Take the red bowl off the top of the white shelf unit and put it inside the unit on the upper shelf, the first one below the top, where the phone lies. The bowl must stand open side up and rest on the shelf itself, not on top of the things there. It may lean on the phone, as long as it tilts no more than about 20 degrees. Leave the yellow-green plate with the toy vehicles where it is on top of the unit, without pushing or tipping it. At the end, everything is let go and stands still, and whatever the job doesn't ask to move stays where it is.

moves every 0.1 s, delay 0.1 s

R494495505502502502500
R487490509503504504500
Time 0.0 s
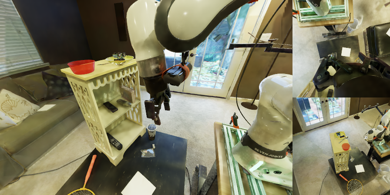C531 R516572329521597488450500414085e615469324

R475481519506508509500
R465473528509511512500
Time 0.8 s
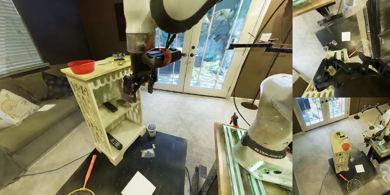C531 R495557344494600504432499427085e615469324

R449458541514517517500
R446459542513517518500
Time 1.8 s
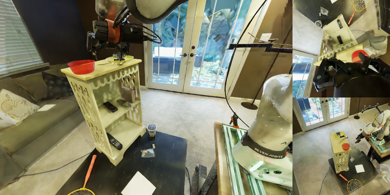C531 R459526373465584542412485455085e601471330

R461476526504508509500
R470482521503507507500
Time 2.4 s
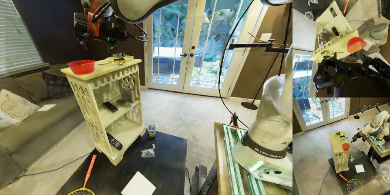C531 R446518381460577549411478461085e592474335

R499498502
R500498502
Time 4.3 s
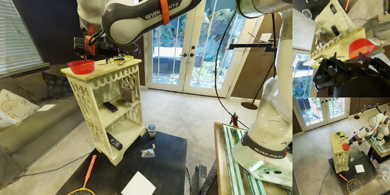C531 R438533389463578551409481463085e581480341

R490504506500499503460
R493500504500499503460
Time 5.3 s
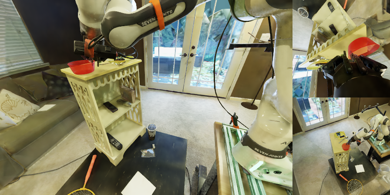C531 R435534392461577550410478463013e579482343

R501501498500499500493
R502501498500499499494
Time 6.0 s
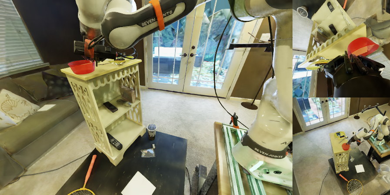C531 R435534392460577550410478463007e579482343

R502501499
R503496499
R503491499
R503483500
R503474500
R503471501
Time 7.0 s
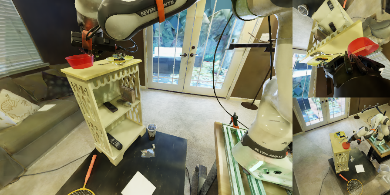C531 R435527391460576551410479462006e580481342

R501495500
R501495500
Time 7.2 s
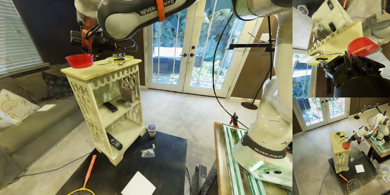C531 R435527391460576551410479462006e580481342

R501494501
R501495501
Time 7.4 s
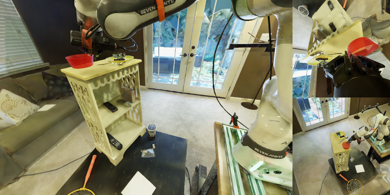C531 R435527391461577551410479462006e580481342

R500496500
hold
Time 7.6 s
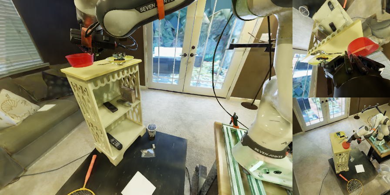C531 R436526392461577551410479463006e580481342

hold
hold
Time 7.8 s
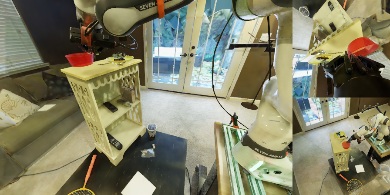C531 R436525391461577550410479463006e580481342

R499502501
R499501501
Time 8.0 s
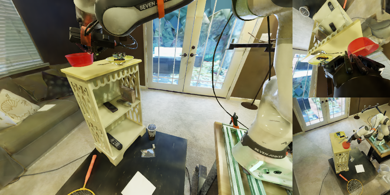C531 R436525391461577550410479463006e579481342

R499501501
R499501501
R499501501
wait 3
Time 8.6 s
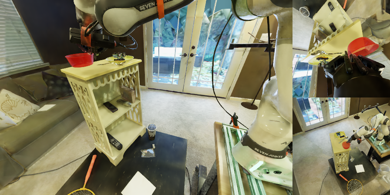C531 R436525391461577550410479463006e579481342

hold
R508499496
R517499491
R529499485
R540499481
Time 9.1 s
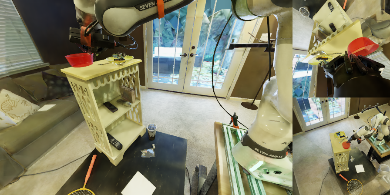C531 R436526391461578550410479463006e580481341

R548498478
R552497477
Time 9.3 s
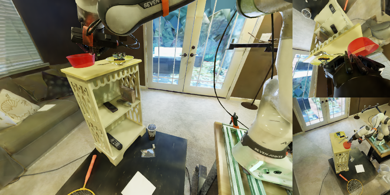C531 R439525388462578550410480462006e583479340

R554499477
R555500477
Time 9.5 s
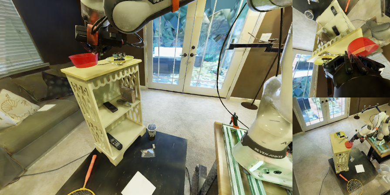C531 R445524385462578549410481462006e588476337

R555502478
R555503479
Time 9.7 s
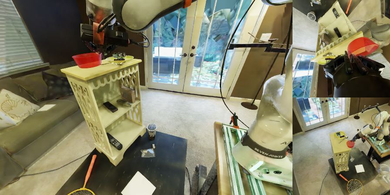C531 R450524382462578549410481461006e594473334

R554507480500502503494
R554511481499502503494
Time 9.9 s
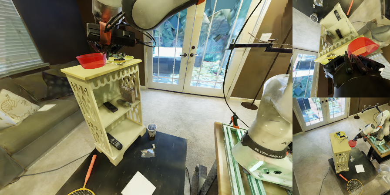C531 R456524379463578549410481461006e600471331

R550519484499502503494
R547525488500502503494
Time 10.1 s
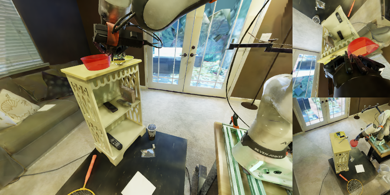C531 R462526376463579549410482461006e605470328

R539533493500502504494
R533538497500502504494
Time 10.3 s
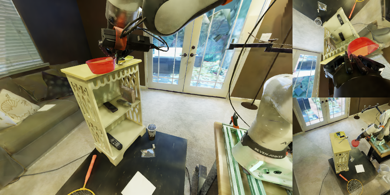C531 R467529373463579549410482461006e609469326

R525541502500502504494
R519542506501502504494
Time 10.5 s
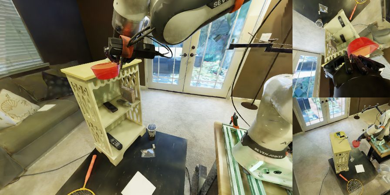C531 R471535372463580548409482462006e612469325

R514541508502501504494
R511541509502501504494
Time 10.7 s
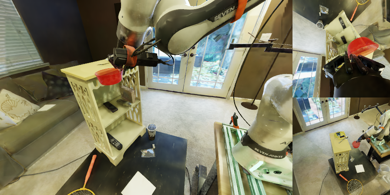C531 R473541373464580548409482462006e612469325

R507542508501501504494
R505543507501501504494
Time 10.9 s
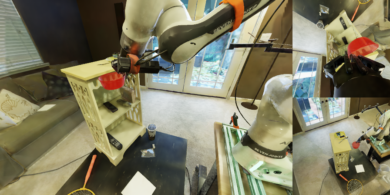C531 R474547374464579549409482462006e612469325

R503544507500501503494
R502544506500500503494
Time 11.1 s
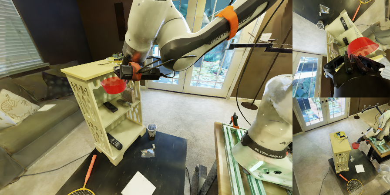C531 R475554375464579549409482463006e610469326

R500544506500500503494
R499544506500500504494
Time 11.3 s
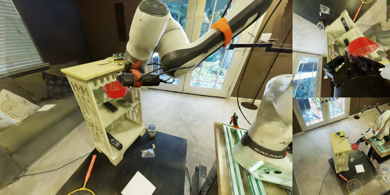C531 R475560377464579550409482463006e607470328

R497544506500500504494
R495544506499500503494
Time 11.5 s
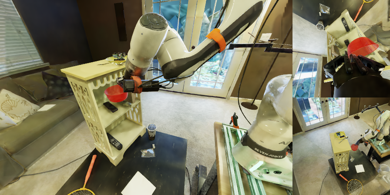C531 R475566378464578550409482463006e605470330

R493543507499500503494
R490542507499500503494
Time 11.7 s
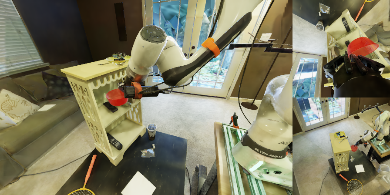C531 R475573379464578550409482463006e601471333

R485540509499500504494
R481539511499499504494
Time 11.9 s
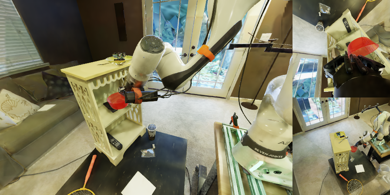C531 R474579381464578551409482463006e598472335

R478538513498499503494
R476538514498499503494
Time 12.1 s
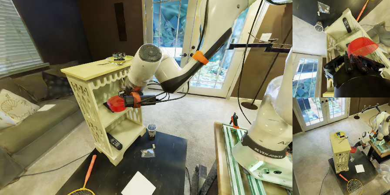C531 R472584382464578551409482463006e593474339

R473536515498499503494
R470535515498499504494
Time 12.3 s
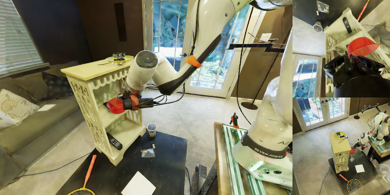C531 R469589385464578551409482463006e589477342

R468533516498499503494
R466531516499499503494
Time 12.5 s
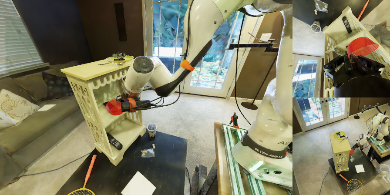C531 R466594388464578551409482463006e584480346

R464529516499499503494
R463528516499499503494
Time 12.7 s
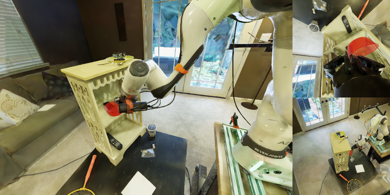C531 R462598391464579550409482463006e580483349

R463527516500499503494
R463527516500499503494
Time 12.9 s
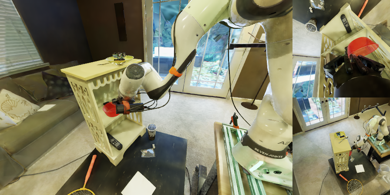C531 R457602393464579550409481464006e576487352

R463527516
R465526515
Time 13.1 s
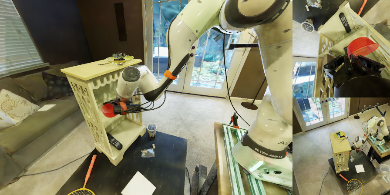C531 R453605396464579549409480465006e572491355

R472521511501498501494
R477519509502497501494
